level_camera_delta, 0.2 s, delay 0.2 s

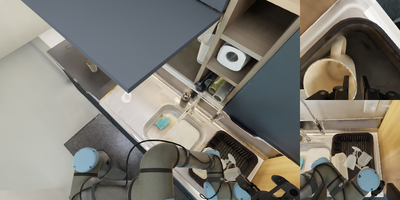R 365 678 -10, 30 89 35, 73 1 -68, 88. L 435 1172 -26, 7 100 -1, -99 7 -11, 21. Camera 1290, 0 90 44, 100 0 0

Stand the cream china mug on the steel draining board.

L501512499500500500501
